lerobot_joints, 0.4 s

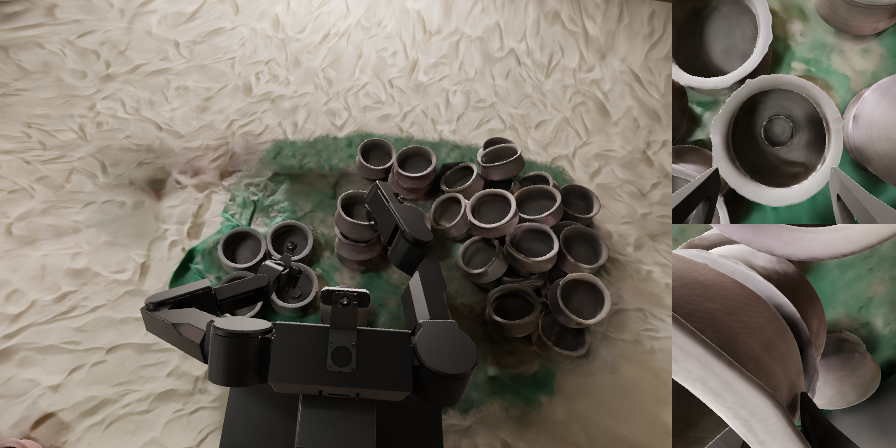R joints -67 -3 75 -17 -100 -66 67, 559 -110 257, -20 14 -97, -77 -64 7, 22. L joints 29 -46 -70 112 50 40 -50, 370 178 253, 44 -17 -88, -38 -93 -1, 67. Camera -182 18 1498, 52 1 -86, 5 -100 2
{"right_j1.pos": -66.9, "right_j2.pos": -3.3, "right_j3.pos": 74.8, "right_j4.pos": -16.7, "right_j5.pos": -100.1, "right_j6.pos": -66.2, "right_j7.pos": 67.0, "right_grip.pos": 22, "left_j1.pos": 29.2, "left_j2.pos": -45.5, "left_j3.pos": -69.9, "left_j4.pos": 112.0, "left_j5.pos": 50.4, "left_j6.pos": 40.3, "left_j7.pos": -50.3, "left_grip.pos": 67}

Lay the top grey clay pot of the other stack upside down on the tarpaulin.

{"right_j1.pos": -68.1, "right_j2.pos": 0.9, "right_j3.pos": 76.0, "right_j4.pos": -28.6, "right_j5.pos": -99.9, "right_j6.pos": -72.5, "right_j7.pos": 68.6, "right_grip.pos": 0, "left_j1.pos": 29.2, "left_j2.pos": -45.5, "left_j3.pos": -69.9, "left_j4.pos": 112.0, "left_j5.pos": 50.4, "left_j6.pos": 40.3, "left_j7.pos": -50.3, "left_grip.pos": 68}
